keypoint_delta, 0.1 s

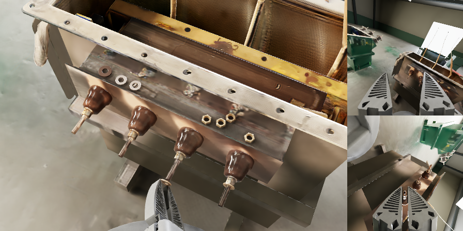R -23 668 198, -12 50 86, -63 -71 32, 16. L -289 457 135, 9 37 92, 95 -32 4, 119. Camera 1433, 0 88 47, 100 0 0

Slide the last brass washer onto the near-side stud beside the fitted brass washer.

R502502501497497501503503499 L500500500496501500504499500
